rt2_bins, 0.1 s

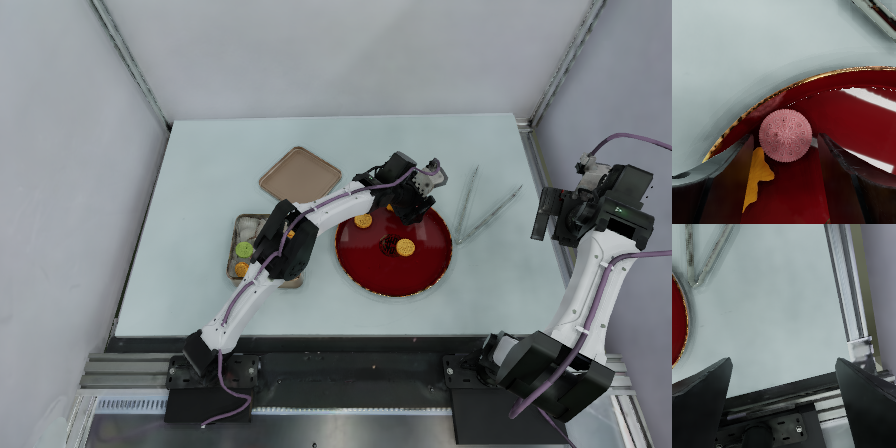R 225 -425 229, 55 -15 -82, -26 -97 0, 85. L 417 -180 31, 25 -68 -69, -94 -35 0, 53. Camera -175 0 967, 51 3 -86, 1 -100 -3

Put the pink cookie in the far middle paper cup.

0 128 128 128 128 128 128 0 128 128 128 128 128 128 100
